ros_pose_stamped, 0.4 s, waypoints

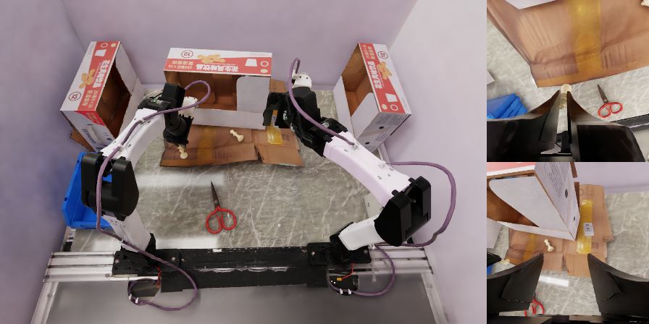R 383 -117 259, 87 17 -45, 9 -98 -20, 83. L 359 197 139, 36 -13 -92, -32 -95 1, 14. Camera -191 45 943, 50 -6 -86, -5 -100 4
right_pose: {position: {x: 0.3835, y: -0.1170, z: 0.2587}, orientation: {x: -0.852, y: 0.012, z: -0.512, w: 0.109}}
right_gripper: {position: 0.0832}
left_pose: {position: {x: 0.3588, y: 0.1968, z: 0.1393}, orientation: {x: 0.968, y: -0.156, z: 0.193, w: 0.038}}
left_gripper: {position: 0.0141}

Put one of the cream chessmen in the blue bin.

right_pose: {position: {x: 0.3835, y: -0.1170, z: 0.2590}, orientation: {x: -0.852, y: 0.012, z: -0.512, w: 0.109}}
left_pose: {position: {x: 0.3516, y: 0.2517, z: 0.1887}, orientation: {x: 0.962, y: -0.132, z: 0.237, w: 0.039}}
left_gripper: {position: 0.0000}
